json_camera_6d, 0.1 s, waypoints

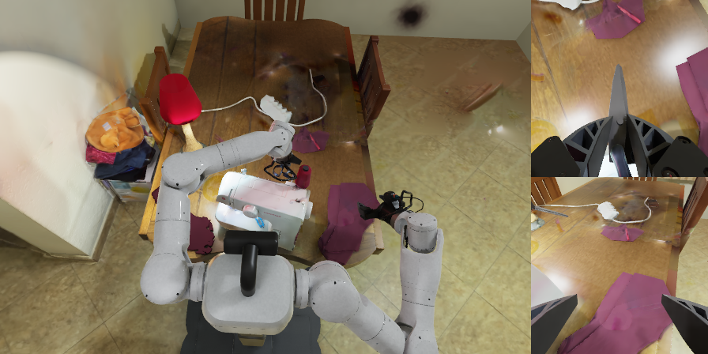R 386 92 1137, -29 -31 90, 94 -26 21, 89. L 74 -59 1229, 13 23 96, 90 39 -22, 24. Camera 1272, 3 -53 -85
{"right": {"position": [0.386, 0.092, 1.137], "rotation": [-0.172, -0.913, -0.370, 0.941, -0.264, 0.212], "gripper": 0.089}, "left": {"position": [0.074, -0.059, 1.229], "rotation": [0.423, -0.893, 0.155, 0.896, 0.387, -0.216], "gripper": 0.024}}

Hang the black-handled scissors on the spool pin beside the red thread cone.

{"right": {"position": [0.386, 0.092, 1.137], "rotation": [-0.172, -0.913, -0.370, 0.941, -0.264, 0.212], "gripper": 0.089}, "left": {"position": [0.074, -0.057, 1.233], "rotation": [0.418, -0.895, 0.155, 0.899, 0.383, -0.215], "gripper": 0.000}}
